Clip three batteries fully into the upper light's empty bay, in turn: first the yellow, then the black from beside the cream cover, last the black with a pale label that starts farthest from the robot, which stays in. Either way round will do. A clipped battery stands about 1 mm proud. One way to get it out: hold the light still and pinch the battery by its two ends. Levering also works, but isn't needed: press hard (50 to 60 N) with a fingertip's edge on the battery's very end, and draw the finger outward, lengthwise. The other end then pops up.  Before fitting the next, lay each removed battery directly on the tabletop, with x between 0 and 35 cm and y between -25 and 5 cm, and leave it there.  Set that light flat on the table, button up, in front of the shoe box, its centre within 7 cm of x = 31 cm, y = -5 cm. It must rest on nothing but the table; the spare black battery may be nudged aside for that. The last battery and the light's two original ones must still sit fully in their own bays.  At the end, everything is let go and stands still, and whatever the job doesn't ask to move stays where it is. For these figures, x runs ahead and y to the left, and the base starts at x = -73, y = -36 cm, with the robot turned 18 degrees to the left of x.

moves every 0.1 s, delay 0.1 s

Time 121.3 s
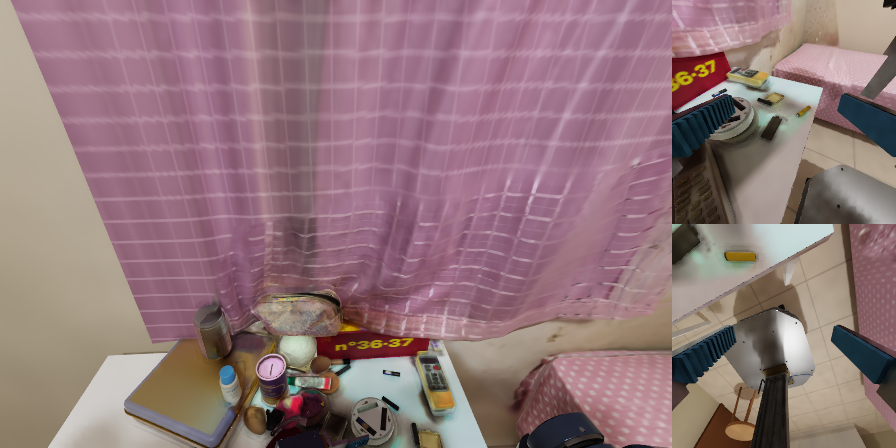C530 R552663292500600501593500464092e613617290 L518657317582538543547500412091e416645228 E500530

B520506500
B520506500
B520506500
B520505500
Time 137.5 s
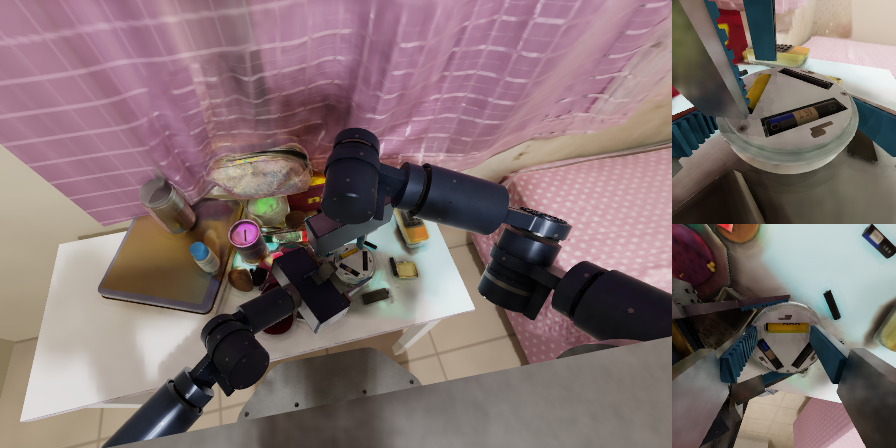C560 R506658324500600499588501548050e568599303 L510665321574538555560499420091e416633218 E490560

R500503501
R501505502
R502506502
R502506502
R501505501
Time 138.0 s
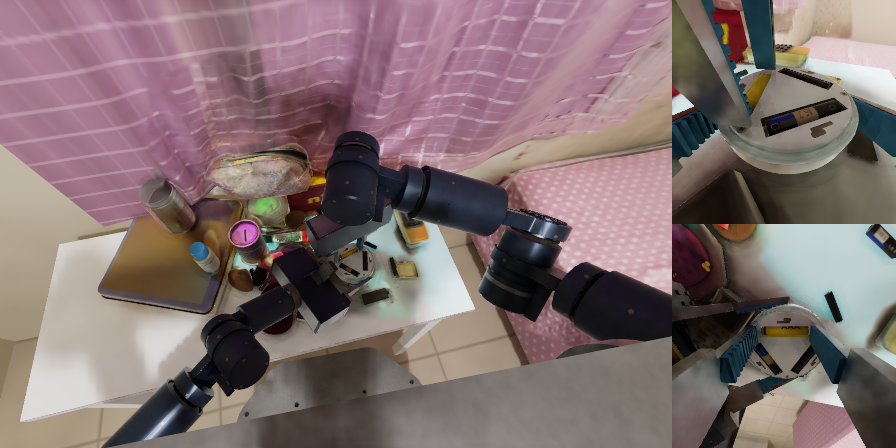C560 R506660325500600499588501548050e569599302 L510665321574538555560499420091e416633218 E490560

R500503500
hold
hold
hold
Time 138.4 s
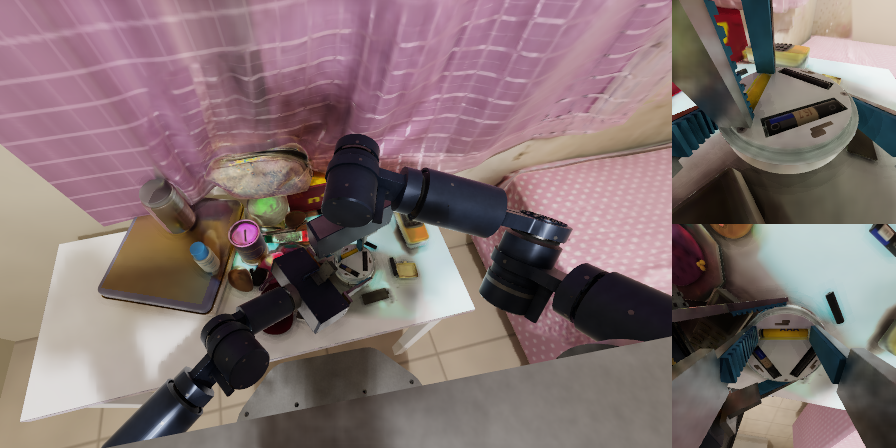C560 R506661325500600499588501548050e569599302 L510666321574538555560499420091e416633218 E490560

hold
R500500500500500501480
R500500500500500501480
R500500500499500500488
R500500500500500500488
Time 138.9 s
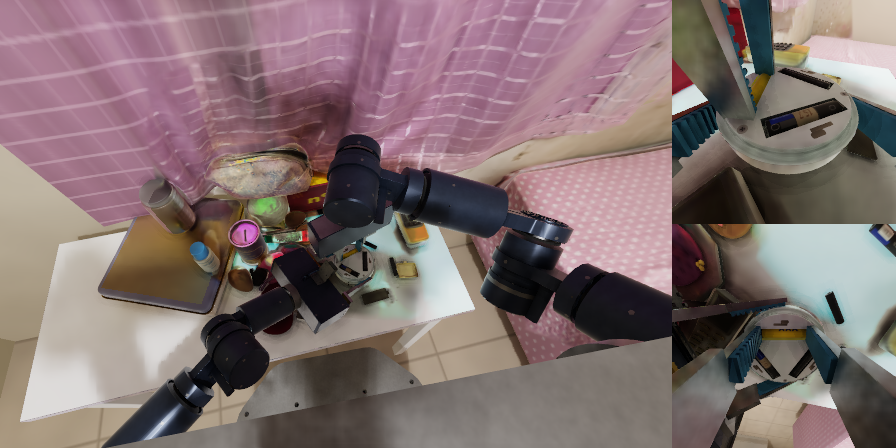C560 R506662325499600499588501548042e569600302 L510666321574538555560499420091e416633218 E490560

R500500500500500500488
hold
hold
hold
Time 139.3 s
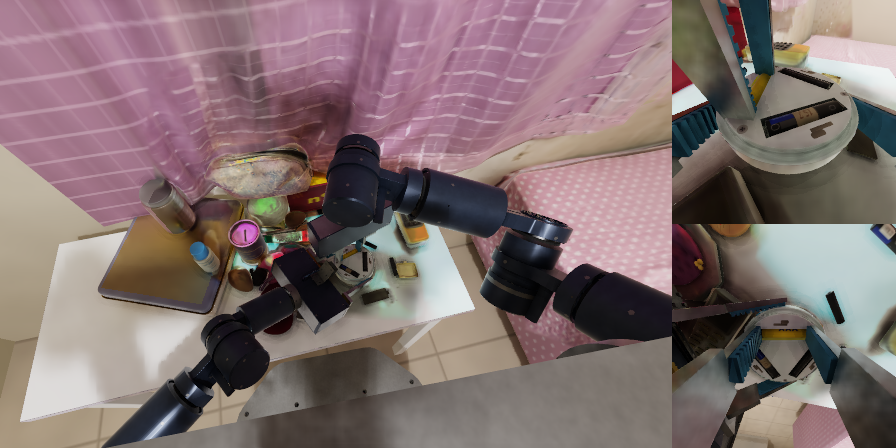C560 R506662325499600499588501548042e569599302 L510666321574538555560499420091e416633218 E490560

hold
R500496500
R500493500
R500490500
R500488500
R506483498500503500490
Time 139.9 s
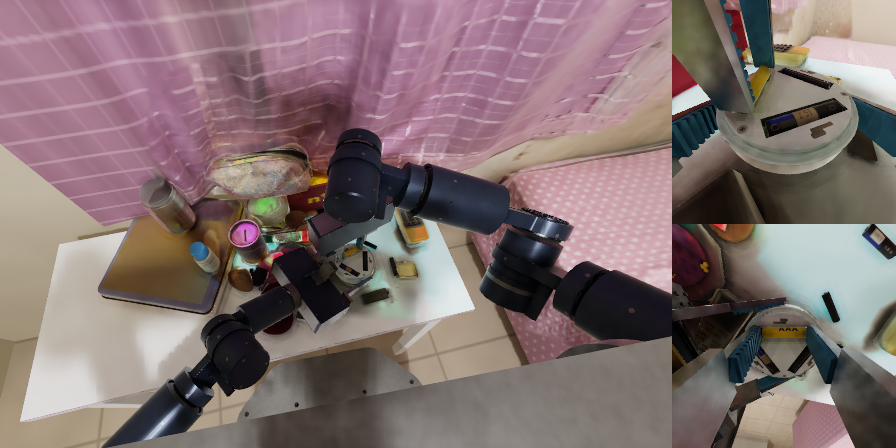C560 R507658325500600499588501548042e570599303 L510665321574538555560500420091e416633218 E490560

R511479495500505500490
R526489488500510500490
R540500481500515500490e528529486
R546504479500516499490e531531482
